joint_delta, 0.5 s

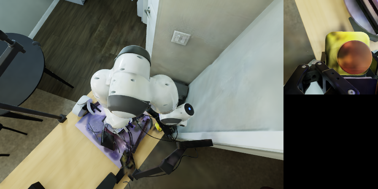R joints -26 6 -33 -160 -18 148 -23, 119 -280 33, -33 11 -94, 33 94 0, 71. Camera -20 -206 1028, 22 18 -96, 64 -77 0

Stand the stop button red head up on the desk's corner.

R472523482490488537469459
